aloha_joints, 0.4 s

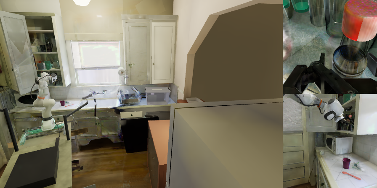R joints -8 19 7 -95 45 170 128, 834 -53 423, 86 12 -50, 14 -99 0, 73. Camera -2258 -447 1061, 88 -37 -31, -39 -92 0
[-0.142, 0.325, 0.124, -1.651, 0.782, 2.959, 2.238, 0.80]

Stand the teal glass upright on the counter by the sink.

[-0.142, 0.330, 0.124, -1.642, 0.781, 2.957, 2.238, 0.79]
